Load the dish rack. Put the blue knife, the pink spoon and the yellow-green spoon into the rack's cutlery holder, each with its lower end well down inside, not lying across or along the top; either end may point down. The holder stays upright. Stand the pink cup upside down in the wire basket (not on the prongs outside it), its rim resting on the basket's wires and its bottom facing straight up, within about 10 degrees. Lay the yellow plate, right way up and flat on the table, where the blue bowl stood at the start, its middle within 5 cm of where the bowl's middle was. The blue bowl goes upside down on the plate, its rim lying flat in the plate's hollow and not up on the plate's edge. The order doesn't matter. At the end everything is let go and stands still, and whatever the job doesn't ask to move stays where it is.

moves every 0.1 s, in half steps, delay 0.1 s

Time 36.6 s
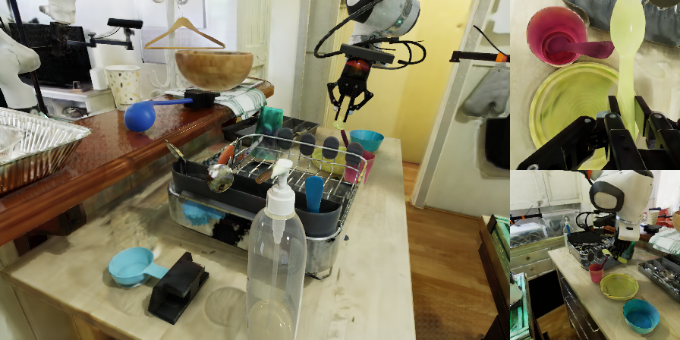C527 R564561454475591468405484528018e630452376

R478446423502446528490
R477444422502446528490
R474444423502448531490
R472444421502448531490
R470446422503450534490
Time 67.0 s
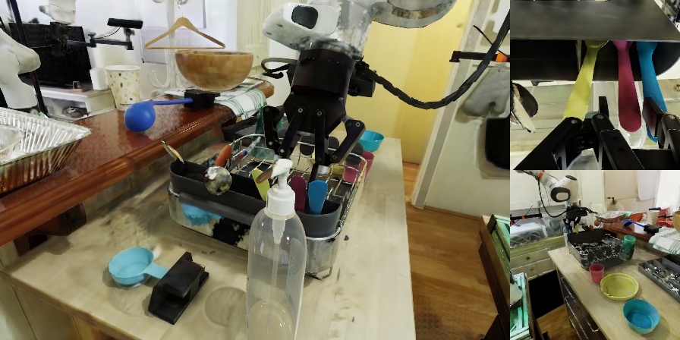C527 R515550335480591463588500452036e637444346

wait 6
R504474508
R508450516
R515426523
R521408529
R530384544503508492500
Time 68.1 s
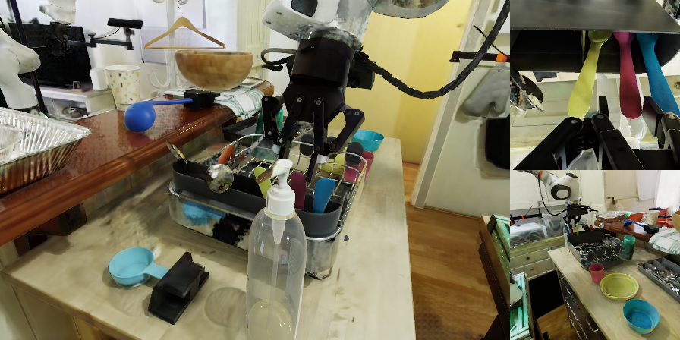C527 R514545336479590462588500452036e638443346

R538368557506518485500
R543370570509530477500
R546380580510536473500
R547406585509542470500
R548428588510544468500
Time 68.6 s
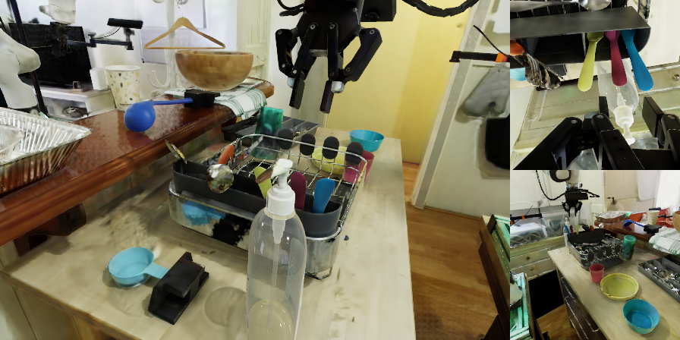C527 R519524346482592466581494442036e646442345

R536454570509536474500
R537464573510536475500
R540466578511538474500
R536472567511532478500
R537470575512536476500
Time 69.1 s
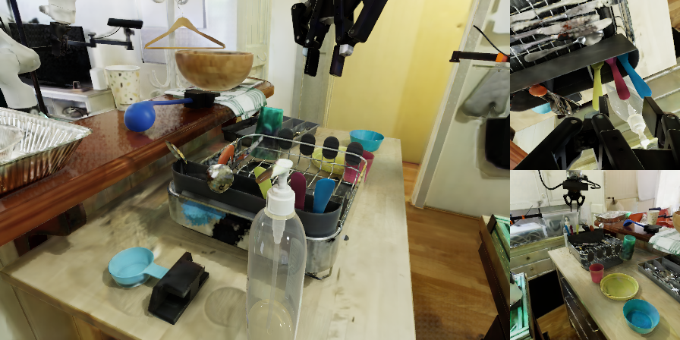C527 R525516359489596473565486425036e648442346

R540472582513540475500
R537476573511534478500
R536478580512536479500
R539482587513540478500
R533486575512534479500
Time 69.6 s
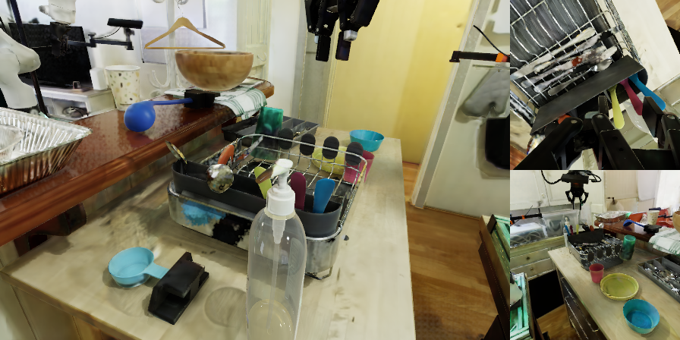C527 R530512371494598479548485413036e648442347

R535488579513538478500
R537488585516540477500
R531490574514536480500
R534490580514538480500
R536492587517542480500
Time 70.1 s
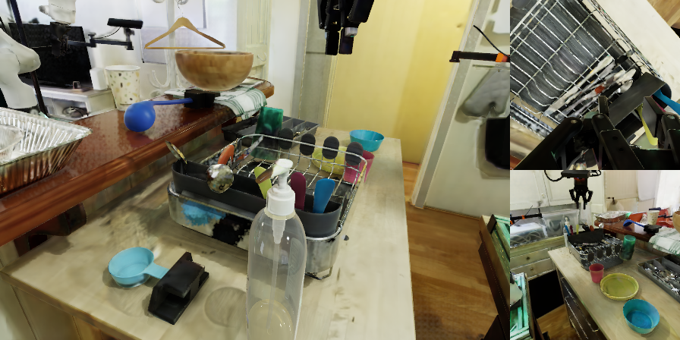C527 R536511384501599486527487405036e647442348

R533492578516536482500
R535494582516538482494
R536496587518540481494
R533496575517536483500
R535498582517538483500
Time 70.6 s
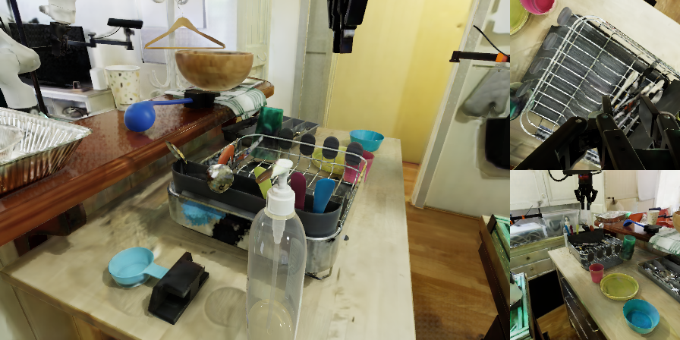C527 R541512397507600493506493400030e645442350

R539498587520542482500
R534498576518536486500
R536500580518538486500
R539502584520542485500
R534500573518536486500
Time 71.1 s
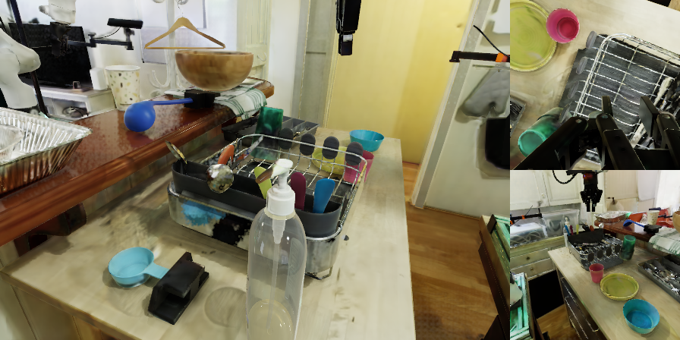C527 R547513410513599500485502401030e643443352

R535502579520538485500
R537504585522542486500
R533500575521536488500
R535504582523538489500
R536506587525542489500
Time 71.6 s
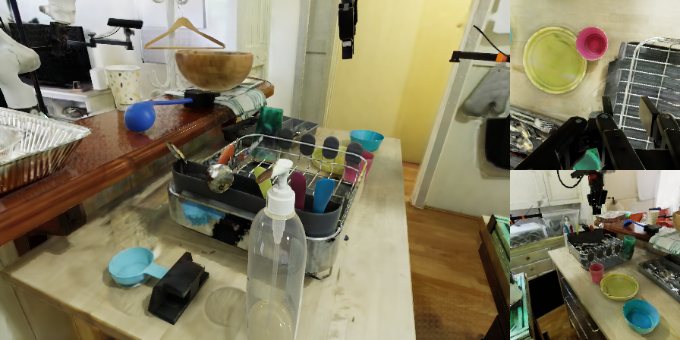C527 R553516422519598507465513407030e641443354

R530504575521536491500
R528508581526538491500
R530512590527540492500
R523508578526534494500
R527512583526536494500
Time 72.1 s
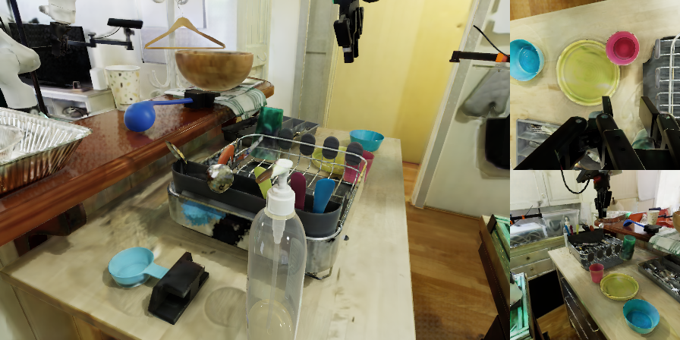C527 R559518435526596513447525419030e639444357

R530514590529538494500
R523510578526532494500
R527514583528534495500
R528518589532538496500
R524512576528532498500
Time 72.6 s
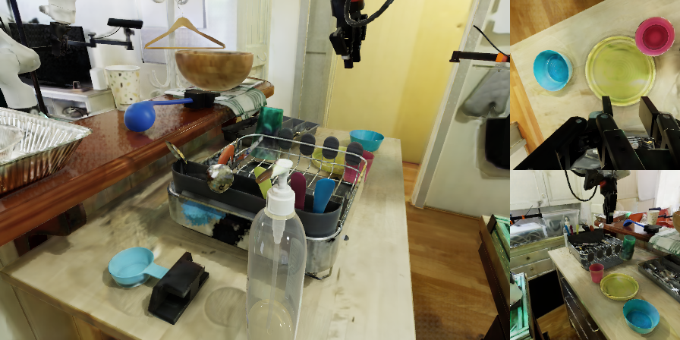C527 R564522447532593519434537434030e636445360

R526518580530534496500
R529520584531536498500
R526516575528530498500
R526520580531532498500
R527524586534534500500
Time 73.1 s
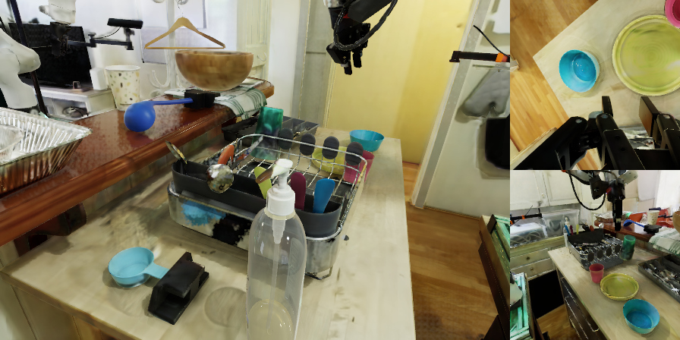C527 R569528459538589525424545454030e633447364

R524518573530530499500
R526524577532532500500
R528528581534534500500
R522522572532528500500
R523528575534530500500
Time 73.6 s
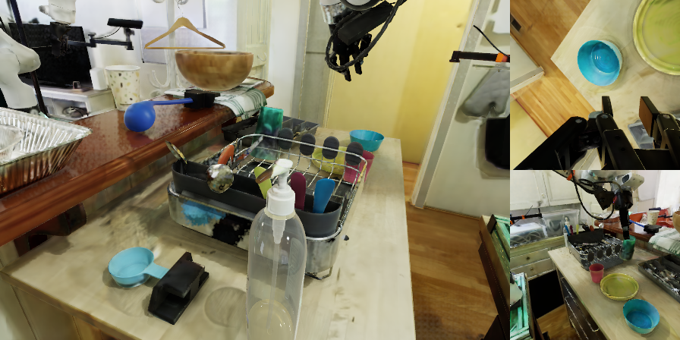C527 R574534471543585532417550477030e630449368

R525532579536532501500
R520524568532526500500
R521532574533528502500
R523536578538530502500
R517528569533526502500
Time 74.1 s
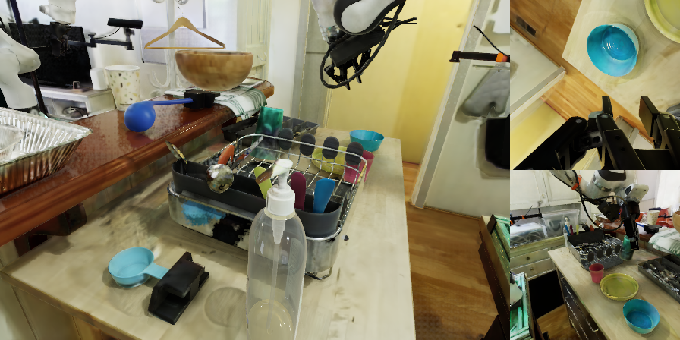C527 R579541481548580537414551500030e626452373

R519536570536526501500
R519542573539528503500
R515532562535522503500
R515542562537524504500
R514548564541526505500
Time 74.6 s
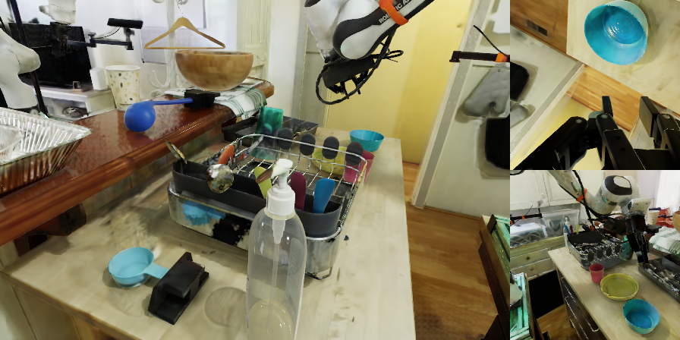C527 R583551491552574542415547523030e621457378

R509538556535522503500
R508546550537522504500
R502544546537520504500
R501540543537518504500
R498524533529512501500
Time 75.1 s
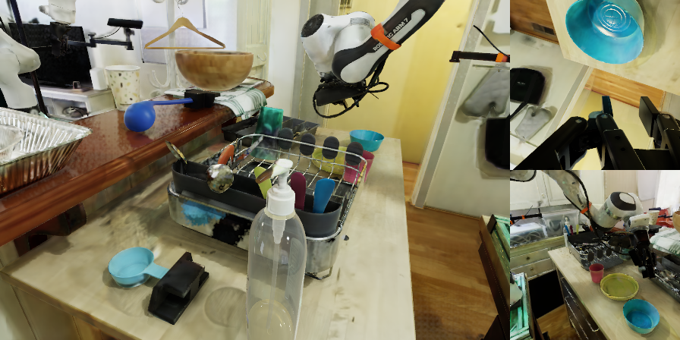C527 R586562497556568547418538543030e615462383

R496518529526510501500
R495512528524508500500
R496510527524508500500
R496508527522506501500
R495506524522506501500
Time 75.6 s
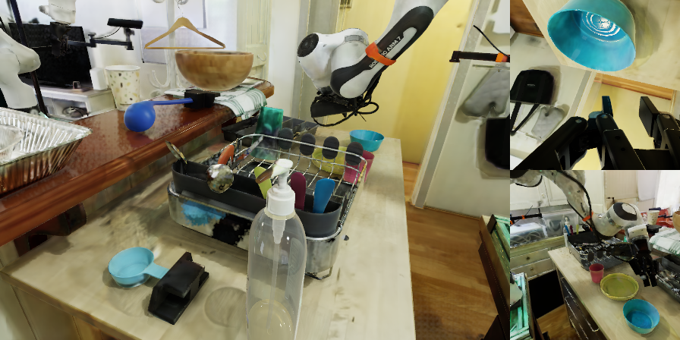C527 R587569499559564549421532553030e611467385

R495504524520504499500
R494502523520504499500
R494502523517504500500
R494498523517502500500
R493492520516500499500
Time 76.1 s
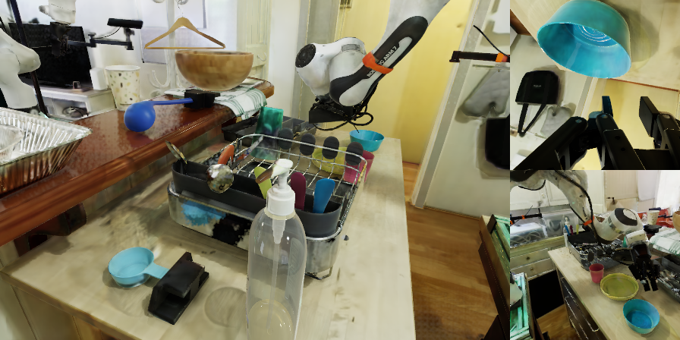C527 R587573500560562550423527558030e609469386

R493488520513500499500
R493484517511498498500
R493482517510498497500
R494482515510498497500
R494484515510498497500
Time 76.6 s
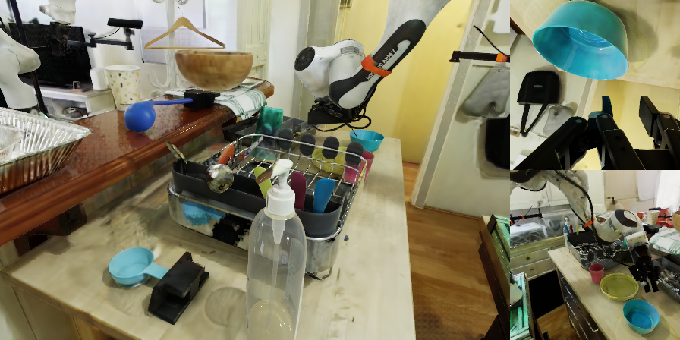C527 R587574501561561551424526559030e608470386

R494486513508498499500
R497492508
R499496504
hold
hold
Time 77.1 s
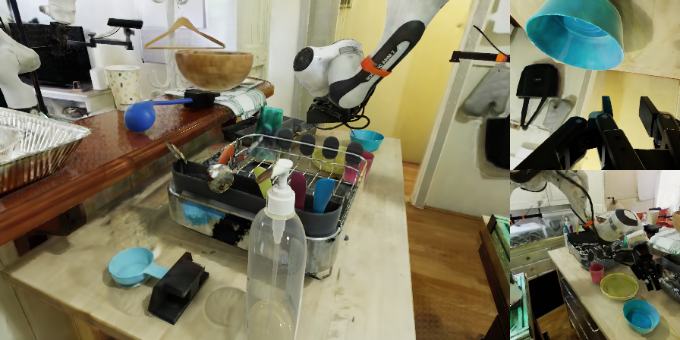C527 R587572503561558554424524560030e607471386

hold
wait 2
R515518513
R532532528
R541554532
R546568532
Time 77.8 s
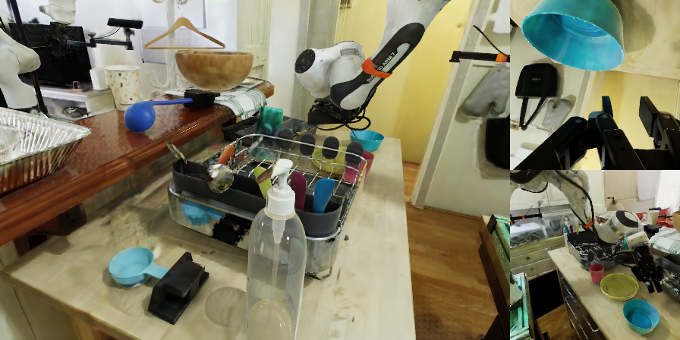C527 R588574505560558554423524559030e607472387

R536572518
R523570506
R511554498
R506538495
R504520498
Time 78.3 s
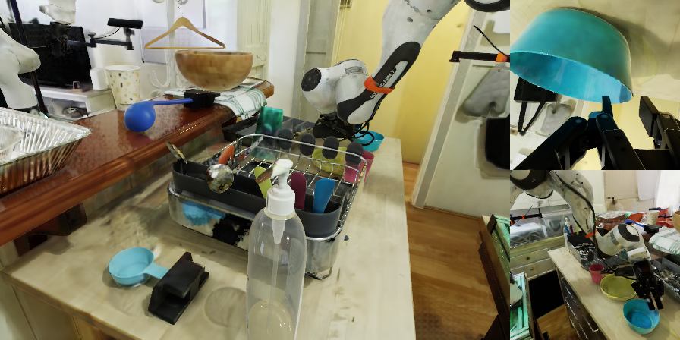C527 R594586507561558554423524559030e606477391

R503508500
hold
hold
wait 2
R503500500500500500470
R501500498500500500470
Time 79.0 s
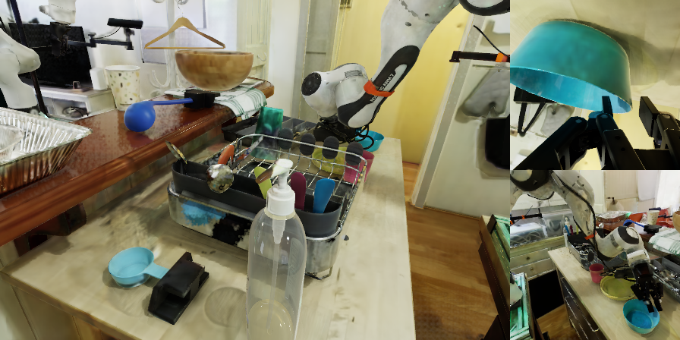C527 R594588507561558554423524560028e605478391

R501500498499500502473
R500500497499500502482
R500500497499500502491
hold
hold
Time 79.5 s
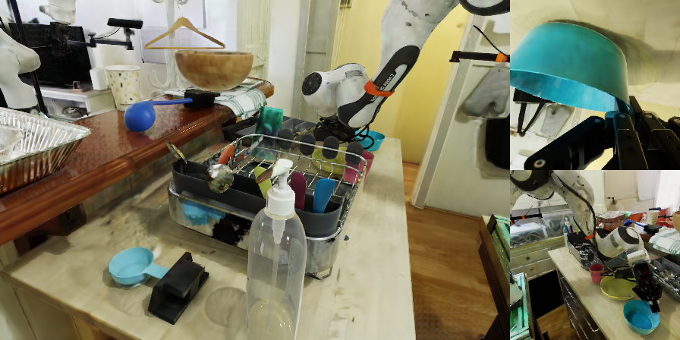C527 R595588508560558554423524559004e605478391

hold
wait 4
R501488496
R501476496
R502450497
R505426496
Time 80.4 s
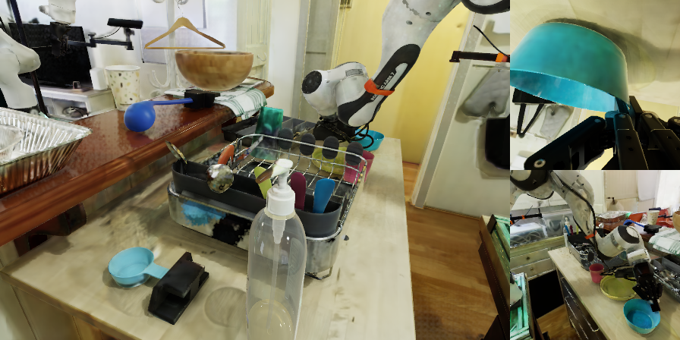C527 R594587508560559555423523560004e606477391

R507404493
R513392489496502495496
R515418486496502495496
R514450483495502494496
R514482480495504494496
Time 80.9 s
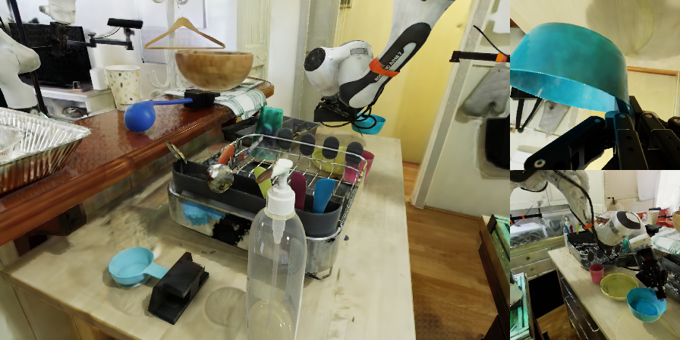C527 R593572510558559556422521559004e610470388

R514498480496504492496
R512502484496504492496
R509498484496504492496
R505496489496502495496
R502496494
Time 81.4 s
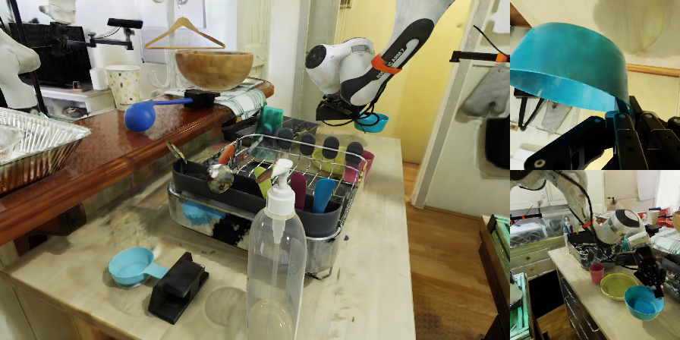C527 R594571508560559555423523559004e611469387

R501496498
R503496502
R503496502
hold
hold
